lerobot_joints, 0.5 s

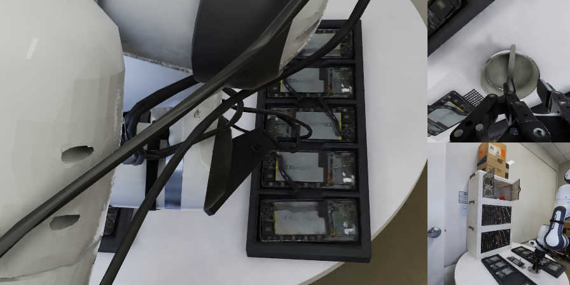R joints -30 42 16 -141 -21 186 -52, 454 -25 41, 14 17 -98, -81 59 -1, 37. Camera 0 -207 864, 53 14 -83, 8 -99 -12
{"j1.pos": -30.3, "j2.pos": 42.2, "j3.pos": 15.5, "j4.pos": -140.9, "j5.pos": -20.7, "j6.pos": 186.0, "j7.pos": -51.8, "grip.pos": 42}

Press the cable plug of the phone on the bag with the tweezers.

{"j1.pos": -33.8, "j2.pos": 38.1, "j3.pos": 18.6, "j4.pos": -143.5, "j5.pos": -20.9, "j6.pos": 182.9, "j7.pos": -51.6, "grip.pos": 62}
